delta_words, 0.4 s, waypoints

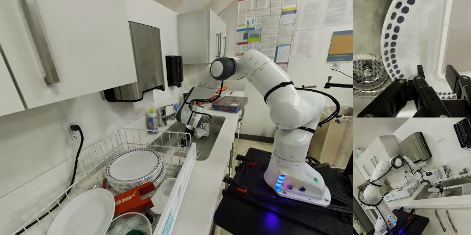R 12 638 1036, -36 93 4, -50 -16 -85, 37. Camera 690, -2 36 93, 100 7 0

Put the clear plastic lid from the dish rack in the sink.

R right 1 up 92 close 1
